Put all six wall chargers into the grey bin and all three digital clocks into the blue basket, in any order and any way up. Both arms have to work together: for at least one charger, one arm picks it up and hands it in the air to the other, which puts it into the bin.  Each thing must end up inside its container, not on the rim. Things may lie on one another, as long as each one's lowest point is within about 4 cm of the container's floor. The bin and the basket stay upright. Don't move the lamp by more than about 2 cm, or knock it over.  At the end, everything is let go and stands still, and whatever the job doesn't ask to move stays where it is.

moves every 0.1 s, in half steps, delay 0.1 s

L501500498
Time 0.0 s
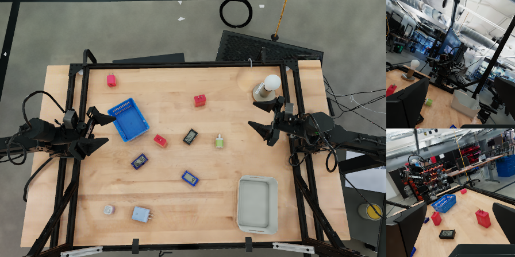C575 R550693315405500532530532590080 L442678297597476507495454411080

L504502496500502504500
L509504491499504511500
L511502487498506517500
L515508483497508523500
L520510478498510526500
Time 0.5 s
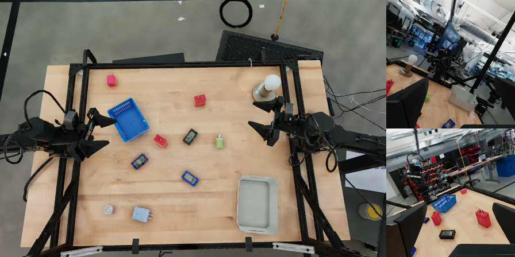C575 R550693315405500532530532590080 L443678294599483504495453412080

L523512471498514530500
L525514468498514535500
L528516462501516538500
L530520457502516541500
L531524455503518544500
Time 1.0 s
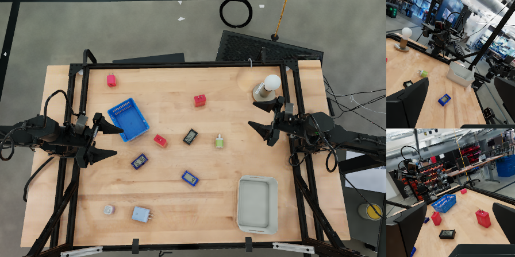C575 R550693315405500532530532590080 L449681286599512491498451413080

L530530448505520545500
L529534445507518548500
L528538438509520549500
L527540435512520548500
L524548434514520549500
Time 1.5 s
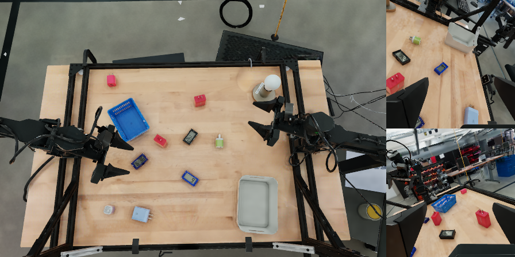C575 R550693315405500532530532590080 L456689272583552478503457410080

L517550430516522548500
L512556430516522548500
L507558432518520545500
L501560434521520544500
L495564433522520542500
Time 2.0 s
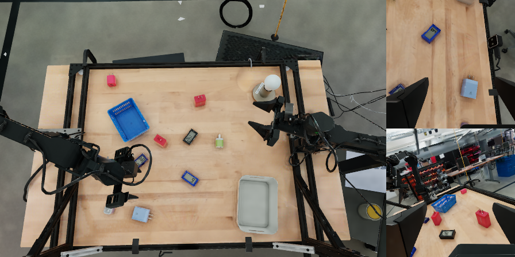C575 R550693315405500532530532590080 L460703254550583475500471404080

L493562438523520540500
L486562442522518537500
L483558449522518533500
L480556454521516530500
L481554462520514528500
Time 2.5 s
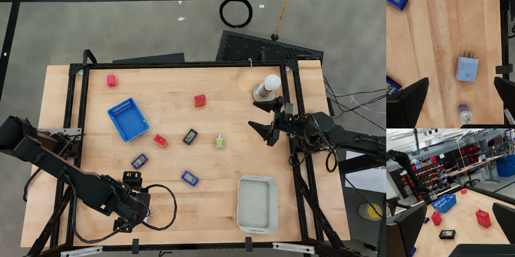C575 R550693315405500532530532590080 L456718240517598487491488401080

L483548467518512522500
L482540473515510519500
L483532480513508515500
L488524488510506512500
L495516493505504507500
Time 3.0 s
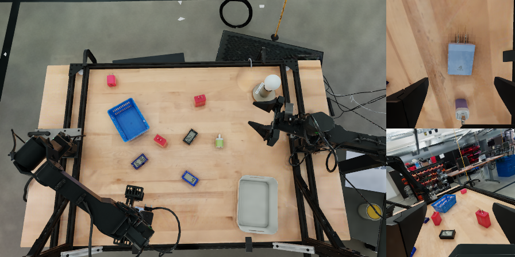C575 R550693315405500532530532590080 L452727233500600499483499402080

L496508498
L499504502
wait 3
L500514500502502501490
L503524499500504500490
L503530499500504500493
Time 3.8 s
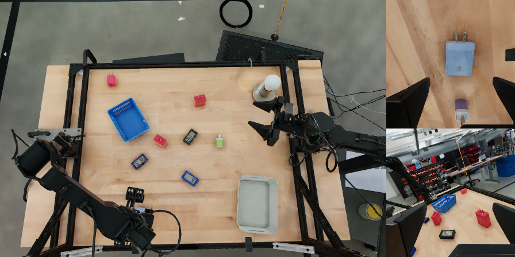C575 R550693315405500532530532590080 L451729232498600501481500402077

L503532499500504500500
L502530501500504500500
L502530501500506500500
L503520499
L500522500
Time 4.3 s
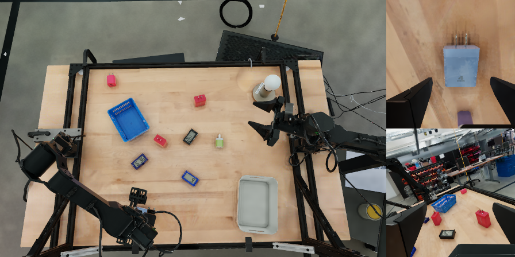C575 R550693315405500532530532590080 L452737232498600500477500403070

L500526500
L499524502
L499522502
L499524502
L500516500502498501460
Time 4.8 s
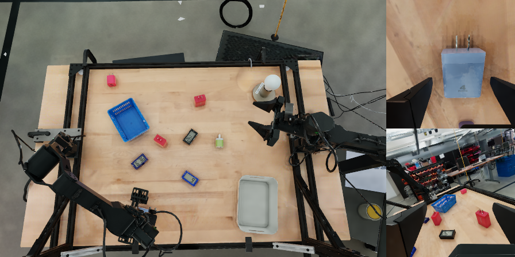C575 R550693315405500532530532590080 L452742232498600500476500403070

L500506500502500501460
L500500500500500500460
L500500500500500500460
L500500500500500500460
L500500500500500500460
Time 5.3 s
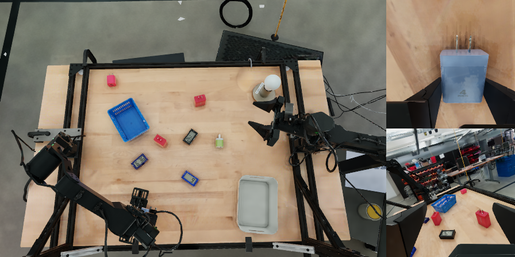C575 R550693315405500532530532590080 L452744232497600501477500403045

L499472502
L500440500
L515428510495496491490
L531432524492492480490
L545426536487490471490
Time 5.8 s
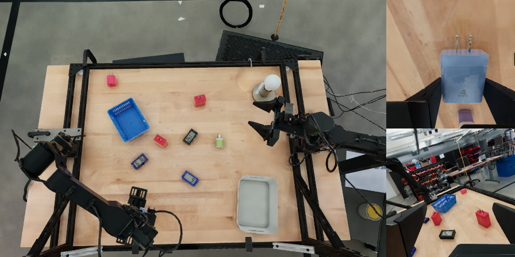C575 R550693315405500532530532590080 L454734233501600499478499402045

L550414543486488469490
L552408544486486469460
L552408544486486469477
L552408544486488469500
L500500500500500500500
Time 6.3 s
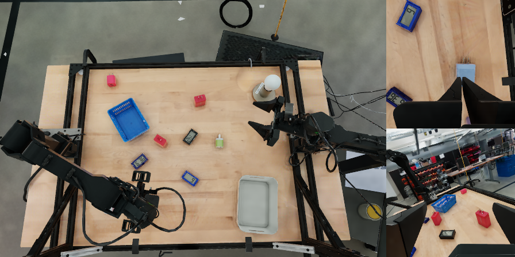C575 R550693315405500532530532590080 L467712243527596489488492401000

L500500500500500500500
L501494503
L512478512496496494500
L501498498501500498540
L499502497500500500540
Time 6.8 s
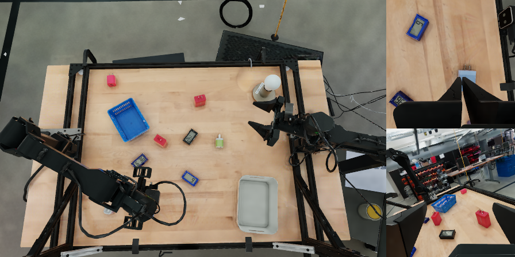C575 R550693315405500532530532590080 L468710244531595488489491401000

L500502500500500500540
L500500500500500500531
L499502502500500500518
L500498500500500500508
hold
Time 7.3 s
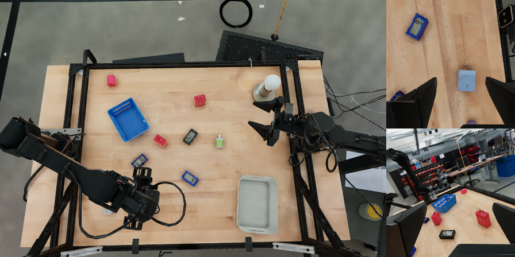C575 R550693315405500532530532590080 L468710244530595489489492401059

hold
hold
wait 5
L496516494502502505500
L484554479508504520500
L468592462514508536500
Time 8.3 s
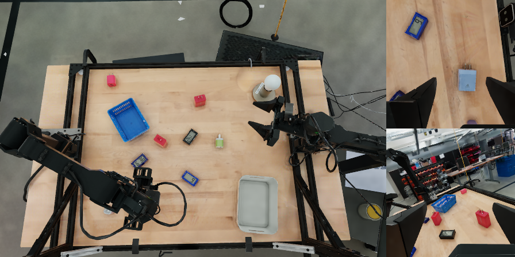C575 R550693315405500532530532590080 L468710244530595489489492401059

L454612457516510544500
L452604465515508541500
L464570478513506529500
L485530490505504512500
L497506496
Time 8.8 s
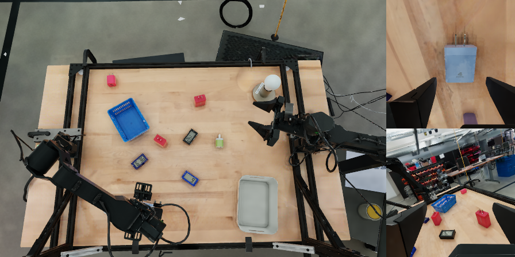C575 R550693315405500532530532590080 L458734236498600500483500401059

hold
hold
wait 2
L500512500500500500510
L502522501500500500510
L502530501500500500506
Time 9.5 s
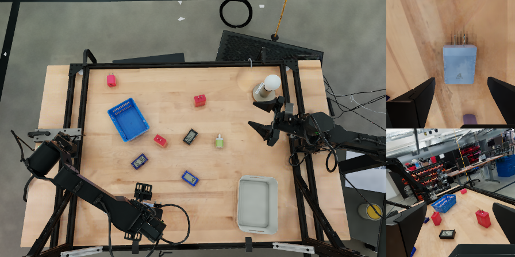C575 R550693315405500532530532590080 L458736236498600500483500402066

L499532502
L499530502
L500518500
L498518499
L500522500
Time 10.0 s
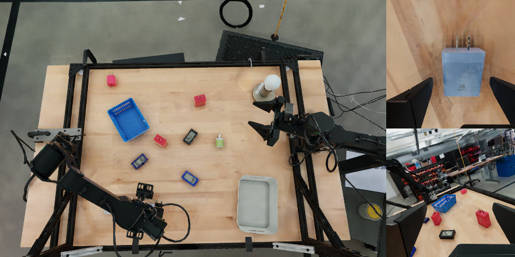C575 R550693315405500532530532590080 L458742236498600500483500401069

L500516500500502500460
L500506500502502501460
L500500500500502500460
L500500500500500500460
L500502500500500500460
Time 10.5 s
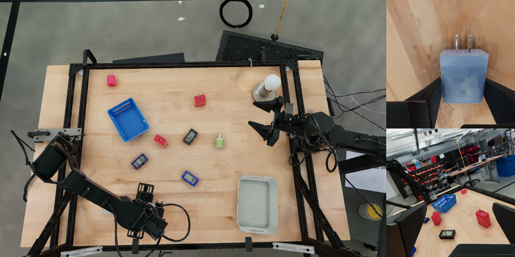C575 R550693315405500532530532590080 L458744236497600501482500402045

L500500500500500500460
L500470500
L500440500
L514430512495496491490
L530436521494494481490
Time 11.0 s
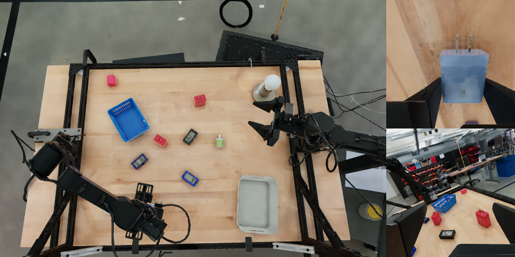C575 R550693315405500532530532590080 L458737236498600500482500402045

L546430534491490473490
L552418539488490470490
L553412542487488467490
L553412542489488468490
L551412541489488468490
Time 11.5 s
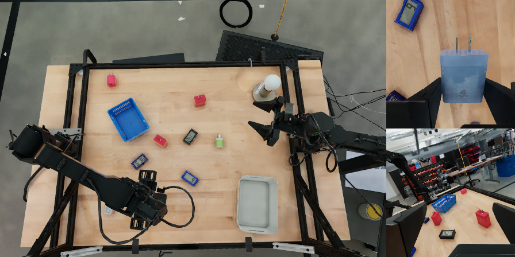C575 R550693315405500532530532590080 L468720244519598493489495401045

L554412540489490468490
L554412540487490467490
L554410540487490467490
L553410542487488467490
L551410541489488468490
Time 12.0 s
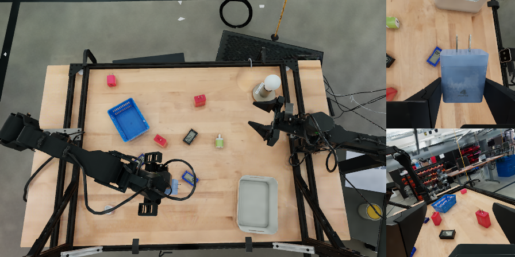C575 R550693315405500532530532590080 L483697255549586487497486401045

L551412541488488470490
L552412539487490467490
L542428532491492473490
L531444524492494480490
L514474512495498491490
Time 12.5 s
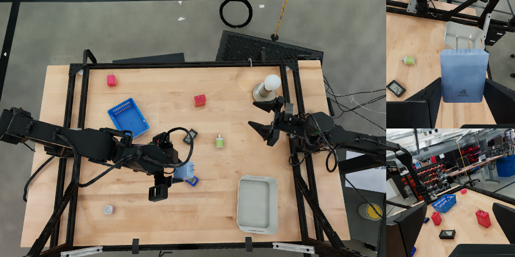C575 R550693315405500532530532590080 L496677264570570485502477403045

L504492504
hold
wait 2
R499498497
R496488494499498497500
R495476488499494493500
